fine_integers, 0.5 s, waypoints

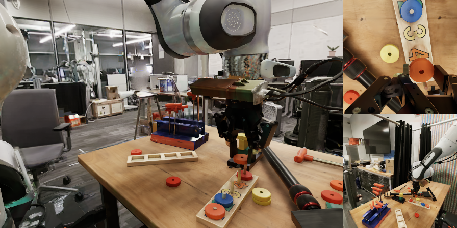R 465 -73 85, 3 0 -100, 0 100 0, 36. Camera 65 -308 277, 63 75 -21, 76 -65 -2
46452,-7267,8494,72,31161,-41,3559

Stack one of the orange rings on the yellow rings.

46202,-12362,5331,189,31398,-61,4
